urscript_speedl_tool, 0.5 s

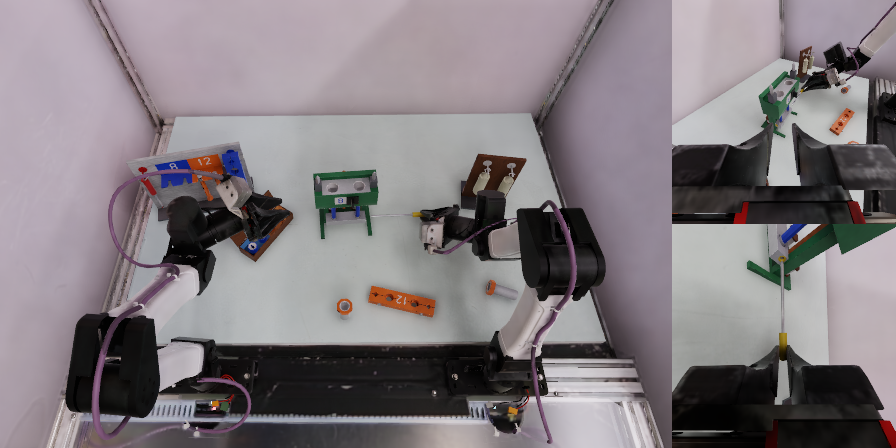R 208 912 563, -80 39 46, 0 -77 64, 12. L -128 740 482, 85 0 53, 53 0 -85, 28. Camera 960, -1 86 51, 100 1 0

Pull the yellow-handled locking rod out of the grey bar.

speedl(in_tool([0.014, -0.013, -0.017, 0.20, -0.17, 0.69]), a=5) # right
rq_move(255) # right
speedl(in_tool([0.000, 0.000, 0.000, 0.00, 0.00, 0.00]), a=5) # left
rq_move(170) # left
